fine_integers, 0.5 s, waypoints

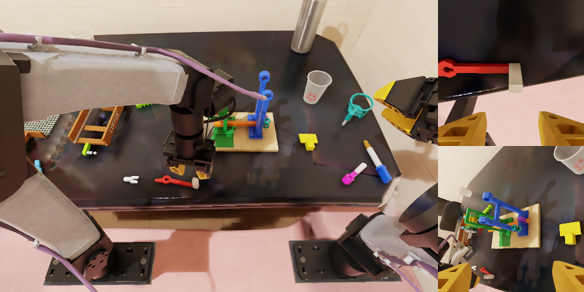R 222 -298 239, 72 54 -43, 8 -68 -73, 60. L 174 68 79, -14 3 -99, -22 -98 0, 35. Camera -81 11 547, 57 -1 -82, -1 -100 0
22230,-29771,23940,-21312,3217,-9536,6045,17350,6787,7923,-31004,3422,2213,3548

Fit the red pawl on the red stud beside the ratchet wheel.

22026,-28685,24645,-20194,3402,-9410,6100,17805,6597,7438,-30954,3684,1936,3666
